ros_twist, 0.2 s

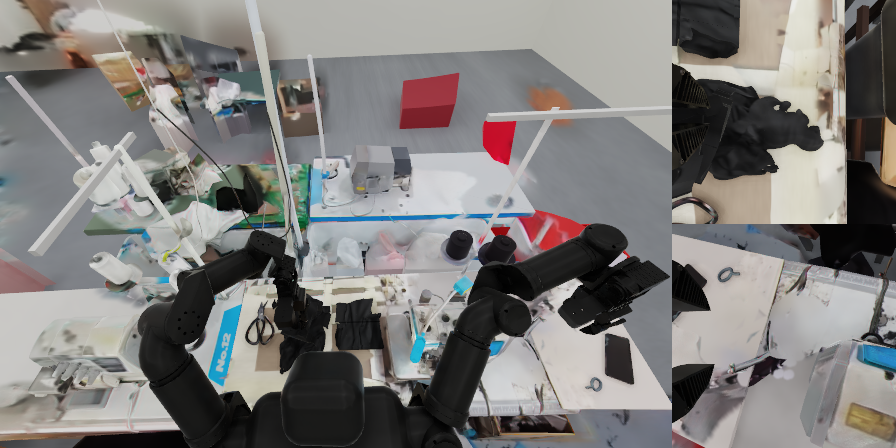R 229 -669 366, 6 -16 -99, 95 30 1, 42. L 313 97 217, -25 -5 -97, 1 100 -6, 12. Camera -52 -39 1123, 66 0 -75, -4 -100 -3

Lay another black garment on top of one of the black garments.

right_twist: {linear: {x: 0.000, y: 0.000, z: 0.000}, angular: {x: 0.00, y: 0.00, z: 0.00}}
right_gripper: {position: 0.042}
left_twist: {linear: {x: -0.197, y: -0.061, z: -0.088}, angular: {x: 0.18, y: 0.23, z: 0.03}}
left_gripper: {position: 0.000}
